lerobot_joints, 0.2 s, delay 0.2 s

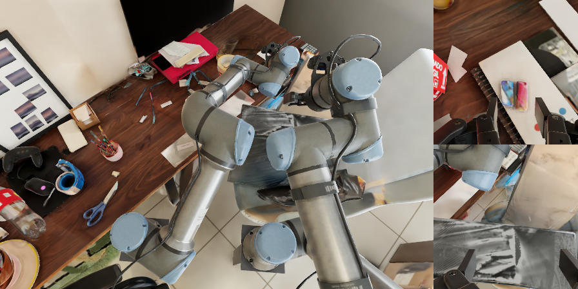R joints -72 -55 -113 -75 81 15, 381 -284 415, 47 -1 -88, 0 -100 1, 87. L joints -117 -147 -53 -47 112 -42, 798 -222 92, 50 17 -85, 32 -95 0, 41. Camera -95 -39 1032, 46 2 -89, 7 -100 2
{"right_j1.pos": -72.0, "right_j2.pos": -54.9, "right_j3.pos": -113.0, "right_j4.pos": -75.5, "right_j5.pos": 81.1, "right_j6.pos": 15.0, "right_grip.pos": 100, "left_j1.pos": -117.3, "left_j2.pos": -146.6, "left_j3.pos": -52.5, "left_j4.pos": -47.4, "left_j5.pos": 112.5, "left_j6.pos": -41.7, "left_grip.pos": 47}

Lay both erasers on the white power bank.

{"right_j1.pos": -72.0, "right_j2.pos": -54.9, "right_j3.pos": -113.0, "right_j4.pos": -75.5, "right_j5.pos": 81.1, "right_j6.pos": 15.0, "right_grip.pos": 100, "left_j1.pos": -116.8, "left_j2.pos": -147.7, "left_j3.pos": -52.4, "left_j4.pos": -45.8, "left_j5.pos": 111.8, "left_j6.pos": -40.1, "left_grip.pos": 56}
